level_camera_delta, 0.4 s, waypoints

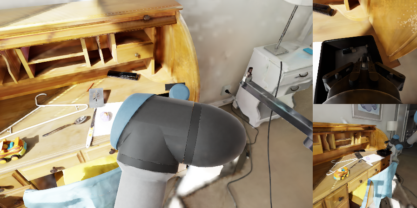R 98 724 732, 2 81 58, 100 -7 6, 14. Camera 759, 1 70 72, 100 -1 0

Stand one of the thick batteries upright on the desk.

R450420502500500500486
